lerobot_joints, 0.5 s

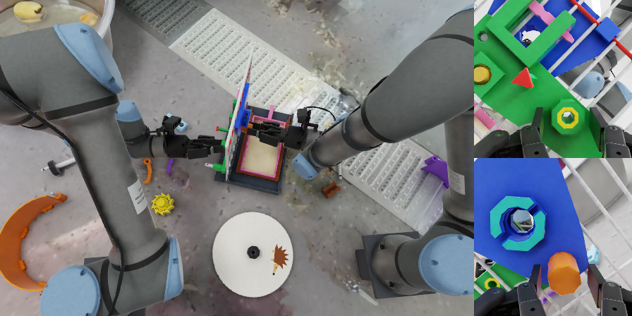R joints -53 -134 -127 -99 -126 219, 443 -21 139, 30 95 -1, 73 -23 -64, 47. L joints -77 -143 -113 -134 23 -199, 375 77 167, -13 -97 19, -68 22 70, 46. Camera 43 84 973, 34 -6 -94, -8 -100 3
{"right_j1.pos": -53.4, "right_j2.pos": -134.5, "right_j3.pos": -127.1, "right_j4.pos": -99.0, "right_j5.pos": -126.1, "right_j6.pos": 218.6, "right_grip.pos": 54, "left_j1.pos": -77.2, "left_j2.pos": -142.5, "left_j3.pos": -112.6, "left_j4.pos": -133.8, "left_j5.pos": 22.6, "left_j6.pos": -199.5, "left_grip.pos": 53}

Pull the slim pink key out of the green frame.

{"right_j1.pos": -59.5, "right_j2.pos": -133.8, "right_j3.pos": -131.8, "right_j4.pos": -94.9, "right_j5.pos": -132.1, "right_j6.pos": 218.5, "right_grip.pos": 54, "left_j1.pos": -77.2, "left_j2.pos": -142.5, "left_j3.pos": -112.6, "left_j4.pos": -133.8, "left_j5.pos": 22.6, "left_j6.pos": -199.5, "left_grip.pos": 52}
